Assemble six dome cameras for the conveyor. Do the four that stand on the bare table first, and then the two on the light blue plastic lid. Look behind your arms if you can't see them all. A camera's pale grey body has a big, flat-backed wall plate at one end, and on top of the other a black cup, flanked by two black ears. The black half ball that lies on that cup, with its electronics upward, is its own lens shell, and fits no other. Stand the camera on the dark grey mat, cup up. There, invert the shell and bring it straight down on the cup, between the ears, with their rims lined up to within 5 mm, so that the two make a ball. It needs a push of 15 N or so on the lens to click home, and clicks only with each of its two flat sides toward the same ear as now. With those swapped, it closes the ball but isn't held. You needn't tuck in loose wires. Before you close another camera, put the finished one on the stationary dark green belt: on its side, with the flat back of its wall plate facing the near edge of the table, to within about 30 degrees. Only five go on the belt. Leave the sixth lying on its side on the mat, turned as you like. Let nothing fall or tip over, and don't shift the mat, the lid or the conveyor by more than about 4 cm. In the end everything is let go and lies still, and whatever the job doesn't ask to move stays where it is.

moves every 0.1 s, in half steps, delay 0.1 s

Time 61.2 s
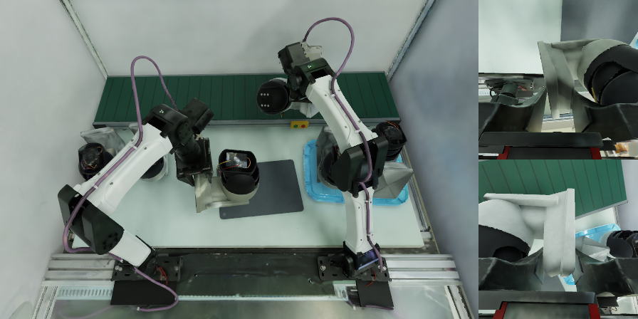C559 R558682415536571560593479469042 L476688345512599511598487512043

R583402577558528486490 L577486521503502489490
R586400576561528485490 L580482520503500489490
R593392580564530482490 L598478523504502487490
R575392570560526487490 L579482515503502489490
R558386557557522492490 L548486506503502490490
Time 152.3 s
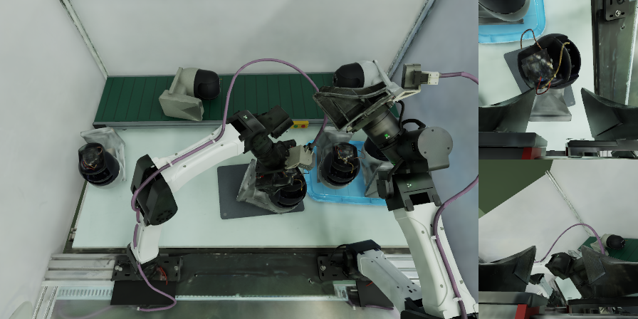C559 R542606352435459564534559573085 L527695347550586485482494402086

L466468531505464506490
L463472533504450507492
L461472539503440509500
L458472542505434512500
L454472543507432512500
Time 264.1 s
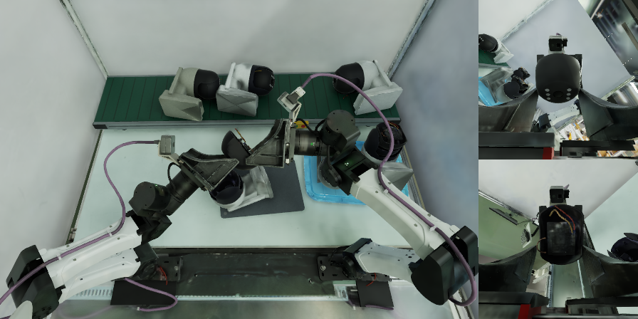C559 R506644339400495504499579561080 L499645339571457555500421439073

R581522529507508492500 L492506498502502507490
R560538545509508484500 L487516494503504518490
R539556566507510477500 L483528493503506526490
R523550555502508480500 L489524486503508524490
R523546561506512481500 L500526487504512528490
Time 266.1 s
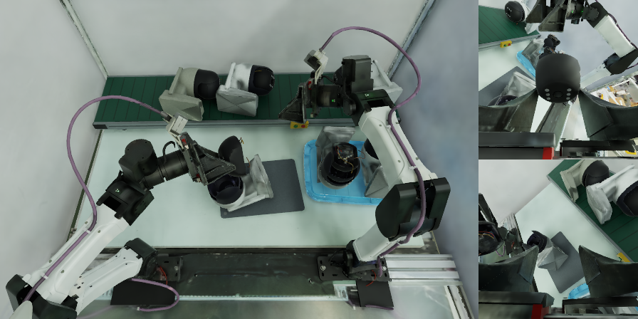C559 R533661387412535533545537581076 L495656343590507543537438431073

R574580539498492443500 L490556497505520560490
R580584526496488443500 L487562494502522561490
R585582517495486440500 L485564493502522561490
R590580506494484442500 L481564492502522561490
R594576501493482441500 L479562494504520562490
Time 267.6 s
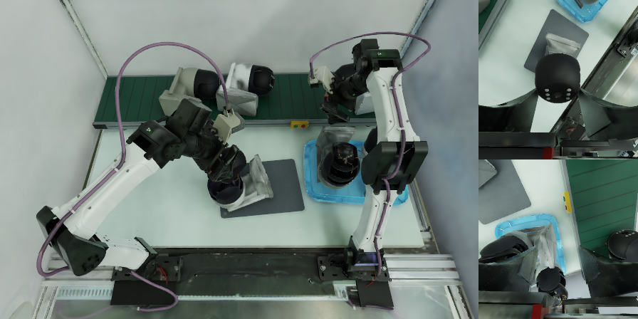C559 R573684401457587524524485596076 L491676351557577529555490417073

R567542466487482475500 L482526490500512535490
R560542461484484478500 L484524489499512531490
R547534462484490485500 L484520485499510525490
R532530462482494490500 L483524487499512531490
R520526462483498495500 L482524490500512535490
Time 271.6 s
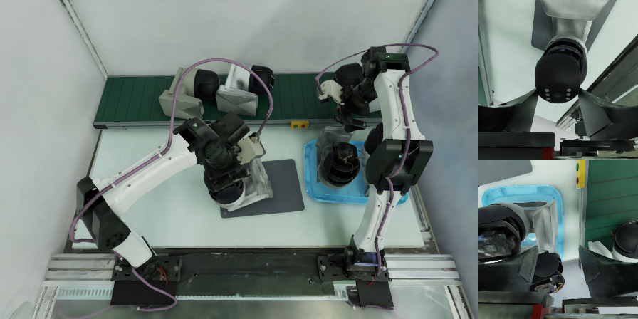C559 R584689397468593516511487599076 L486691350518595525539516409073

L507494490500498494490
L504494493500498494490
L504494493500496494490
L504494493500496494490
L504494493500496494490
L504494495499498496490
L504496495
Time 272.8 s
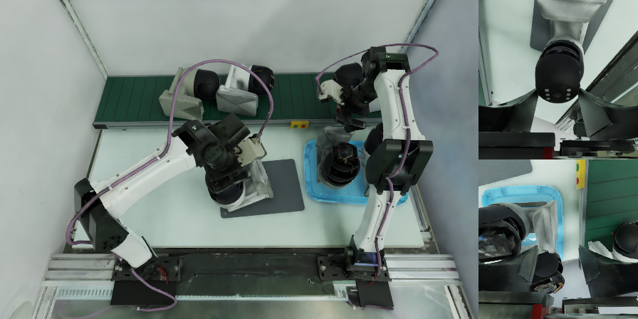C559 R584689397468593516511487599076 L487690349520595525540516409073

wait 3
L499504502
L499510502498500499490
L499512502493502496490
L499514504489502495490
L498514508487502494490
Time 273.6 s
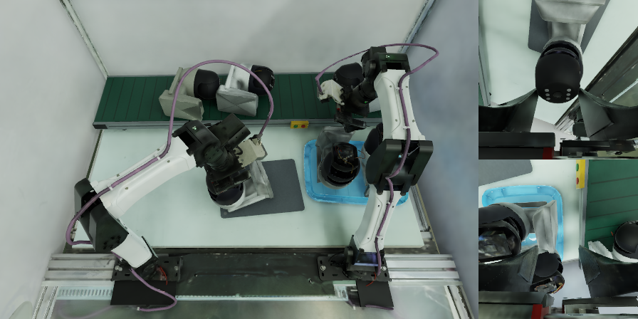C559 R584689397468593516511487599076 L487690348521595523539513409073

L497514511485504495490
L494516513485504495490
L495520515482506497490
L495522515484508497490
L495526515484508497490
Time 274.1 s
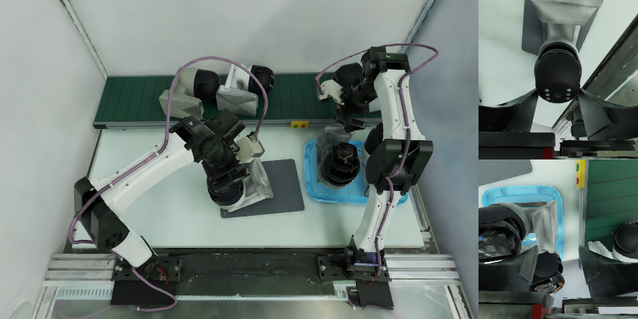C559 R584689397468593516511487599076 L487692348526595515540504408073

L496520513488508498490
L497516510492506500490
L498514508493506502490
L496512507495504503490
L496512507495504503490
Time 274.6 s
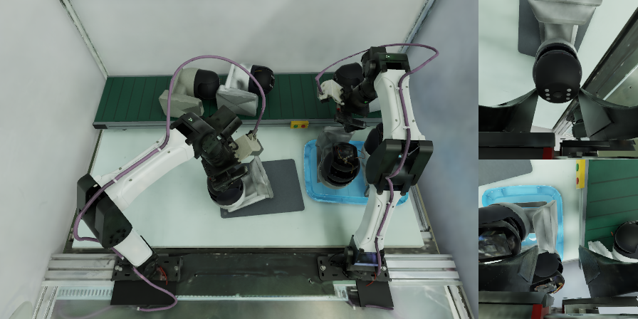C559 R584689397468593516511487599076 L487693349528595510538499407073

L496512507
L496510507
L496506505
hold
L498496499
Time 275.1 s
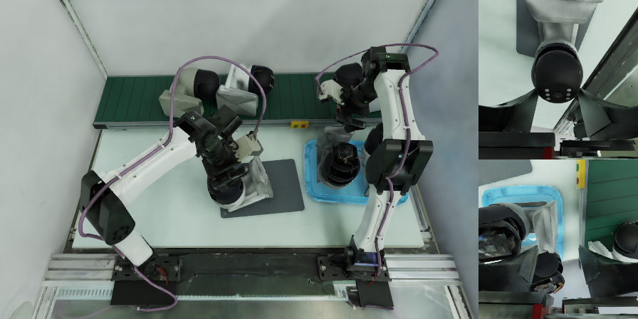C559 R584689397468593516511487599076 L487695350528596508537497407073

L498496499
hold
hold
hold
hold
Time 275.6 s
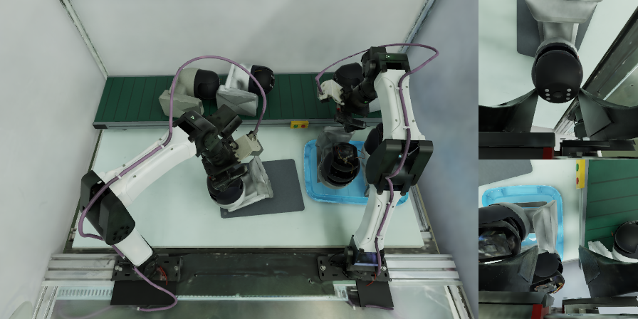C559 R584689397468593516511487599076 L487695350528596508536497407073

hold
L500500500502498501514
L500500500502498501514
L500500500500498500514
hold
hold
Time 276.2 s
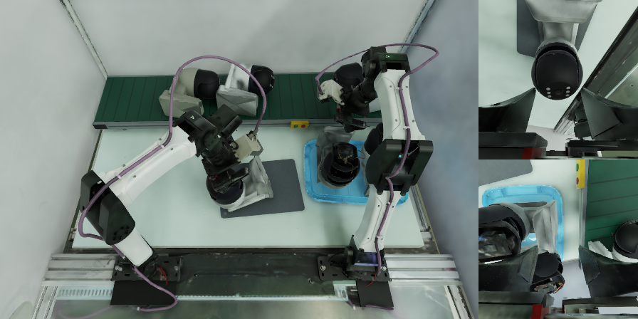C559 R584689397468593516511487599076 L487695350528596508536497407086

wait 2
L498470501
L494442500
L494446500
L492474498
L486508490493500508460
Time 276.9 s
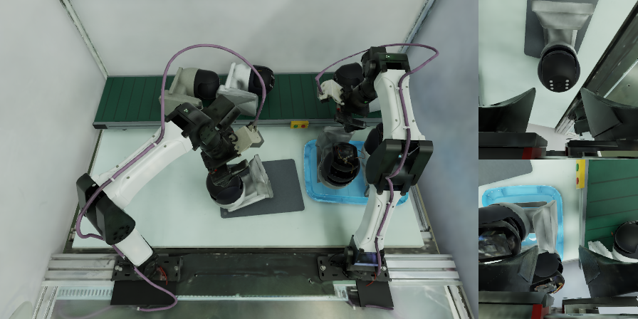C559 R584689397468593516511487599076 L488686351531594512536499407086

L488516492493500508460
L493514496494500507460
L494514498496500505460
L496514499496500505460
L496510501497500503471
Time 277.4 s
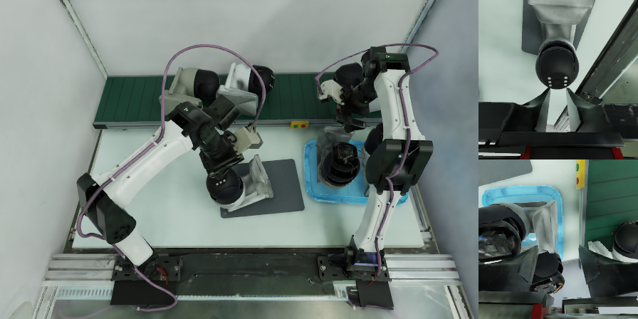C559 R584689397468593516511487599076 L487686350529595509536498407017

L496508501499500502494
L496506499
L498504499
hold
hold
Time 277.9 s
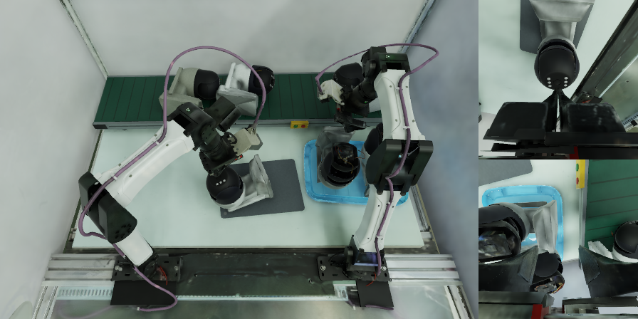C559 R584689397468593516511487599076 L486688350527596508536497407000

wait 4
L499504502
L498510499
L496512499
L496508499
L498504501
L499500502506500495500
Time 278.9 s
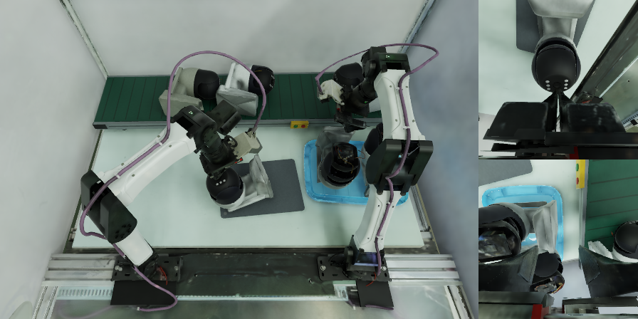C559 R584689397468593516511487599076 L485691349526596506537496407000

L499502504506500495500
L501502504506500495500
L501502504506500495500
L501502504506500495500
L503506503
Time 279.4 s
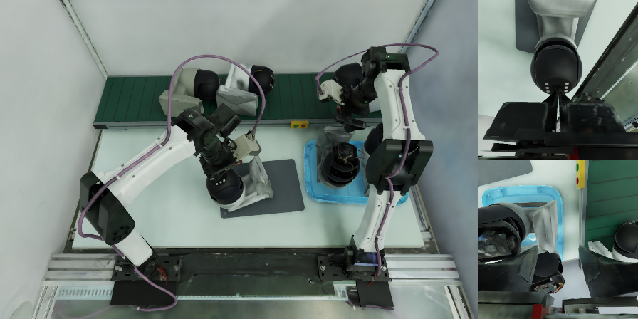C559 R584689397468593516511487599076 L485694349526596507537497407000

L503508503
L504512501
L504518501
L504522501
L504526499
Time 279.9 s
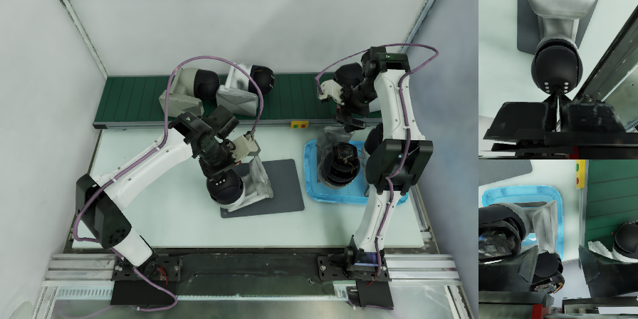C559 R584689397468593516511487599076 L485694349528596509537498407000

L504532499
L504532499
L506536500
L506540500
L506544500494500505500
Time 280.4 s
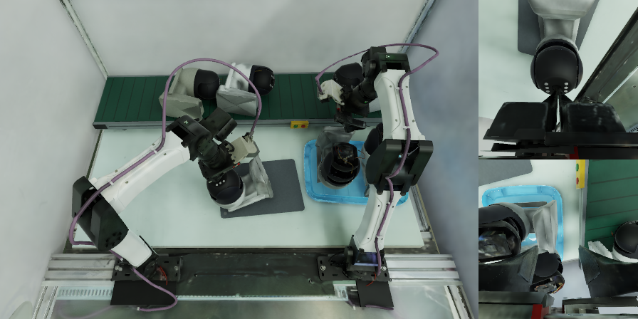C559 R584689397468593516511487599076 L485695349530595511537499407000

L506544502494500507500
L506542502492500506500
L506542502492500506500
L506542502492500506500
L508542502492500506500
L506542502492500506500
L506542502492500506500
L508542500492500506500
L507500498493504508540
L506458495495508511540
L516458494499520516540
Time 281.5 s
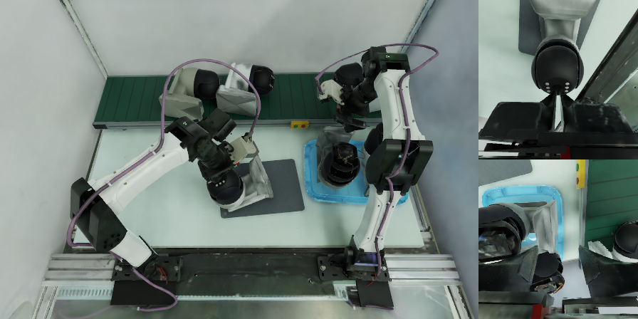C559 R584689397468593516511487599076 L485695349529595511537500407021

L526462489505534518539
L530484476508546523535
L530504476508552528523
L532508484510552530500
L534506491515552527500
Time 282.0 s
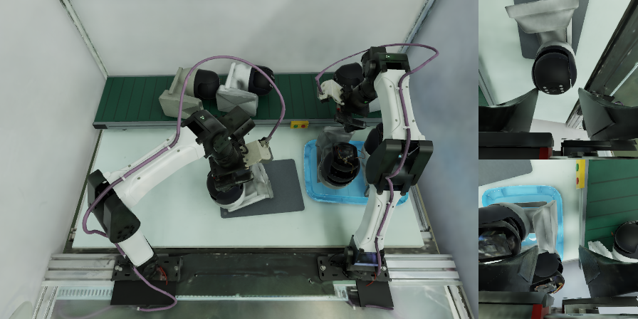C559 R584689397468593516511487599076 L491691348522597509517506402075

L535500494515552525500
L535500496517554526500
L536498498517554528500
L535498500517554528500
L535498502517554528500
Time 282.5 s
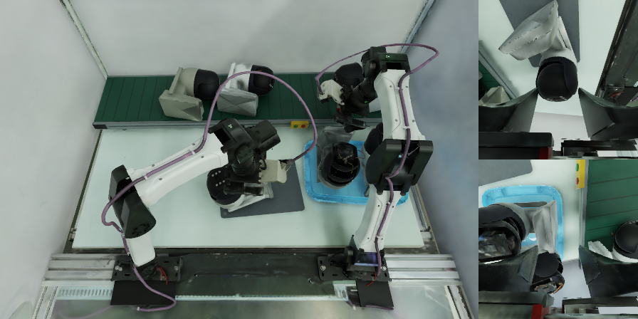C559 R584689397468593516511487599076 L499692347511598513486515402075

L532496503517552528500
L532494505516554530500
L531494507516554530500
L529496507516554530500
L525498506516554530500
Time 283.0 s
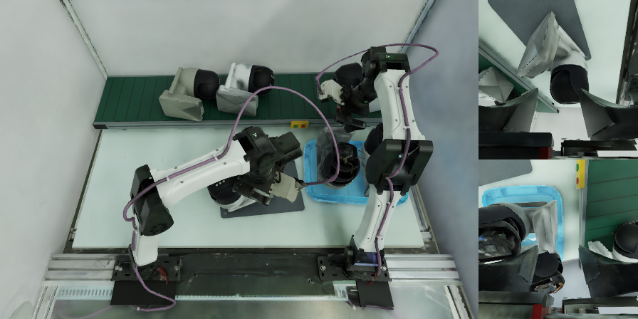C559 R584689397468593516511487599076 L507693348503598520455519413075

L525496507516554530500
L524494509516556530500
L524494511516556530500
L522496511516556530500
L514494508512542522500
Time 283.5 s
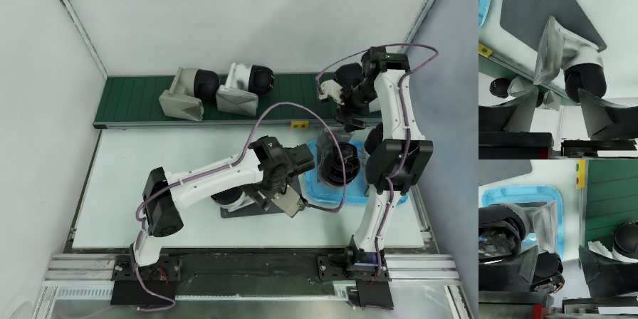C559 R584689397468593516511487599076 L512694350497596529429518432075

L514494508512540522500
L514496508512540522500
L513500506512538522500
L517504505512540522500
L517508505511542524500
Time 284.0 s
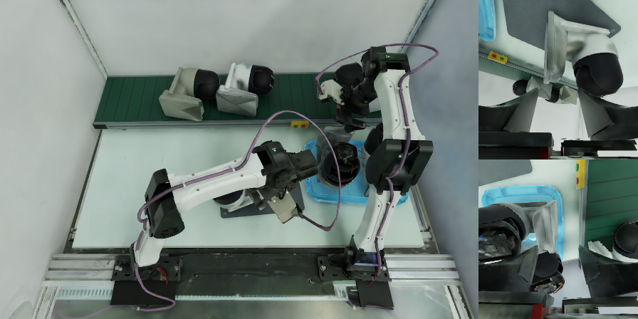C559 R584689397468593516511487599076 L514692352494593536415514450075

L517506505510538522500
L513502504509528517500
L508502500507518512500
L505502497505512510500
L501504496503508509500
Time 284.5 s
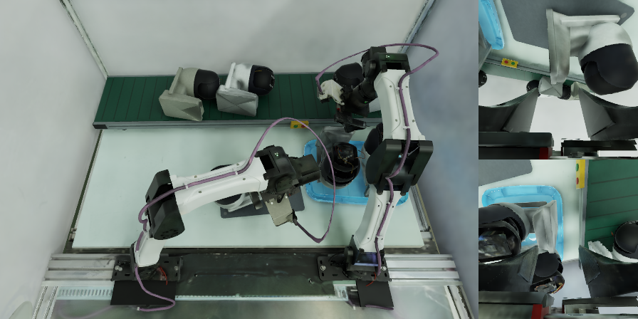C559 R584689397468593516511487599076 L516693353494591541407510464075

L502504494502508507500
L502504494502506507500
L499504498501504504500
hold
hold
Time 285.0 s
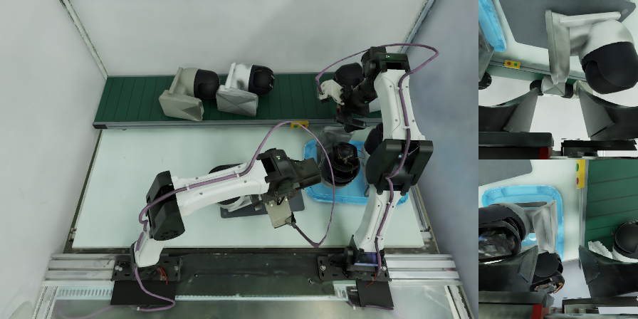C559 R584689397468593516511487599076 L517693353493590542406508468075

hold
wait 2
L496522505500498500491
L495544511500498500491
L493564523500498500492
L500566535
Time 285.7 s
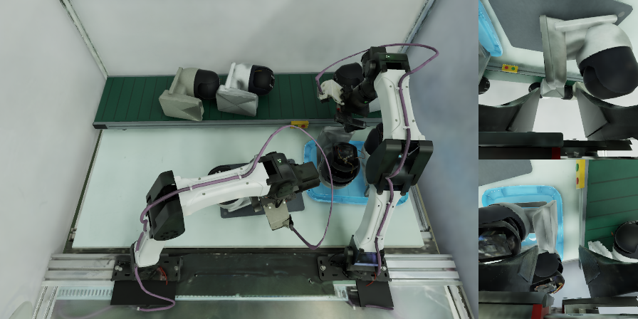C559 R584689397468593516511487599076 L515698352490590541405504469067

L505564545503498490500
L507564552503498489500
L511544541503500489500
L515522527503500490500
L518504516503500490500
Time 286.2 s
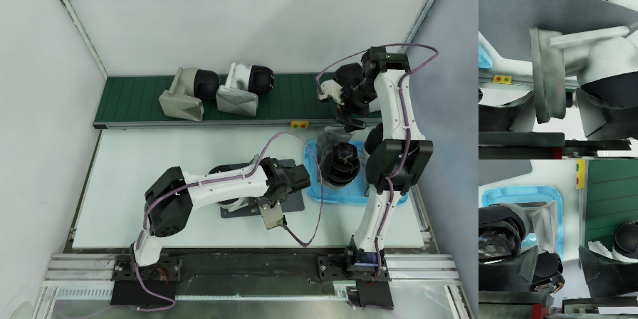C559 R584689397468593516511487599076 L514711358489590541405503468067

L514496510500500492500
L508496509
L506498508
L504498507
L503498505
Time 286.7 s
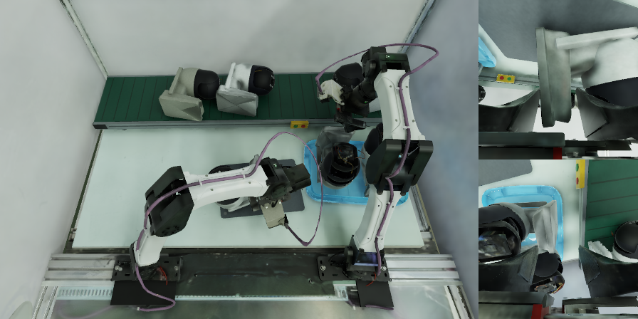C559 R584689397468593516511487599076 L515712359492590542405506469067

L503498503499500498460
L504498499499500498460
L502498499499500498460
L501498498500500500460
L501498498500498500460
